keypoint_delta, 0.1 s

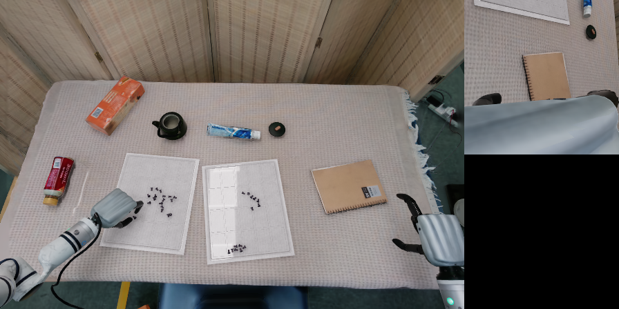R 402 679 132, -43 77 48, 3 -52 86, 103, tips -17 69 145, -20 159 147, -29 79 93, -42 84 75, -56 85 63. L -323 845 180, 27 95 -14, 56 -4 83, 16, tips 6 98 114, 25 117 142, 24 81 82, 39 86 72, 57 83 68. Camera 875, -2 91 42, 100 2 0

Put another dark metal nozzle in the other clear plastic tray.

Rt500500500m500500500 L496509500505500506498501494t500500500i500500500r500500500l500500500
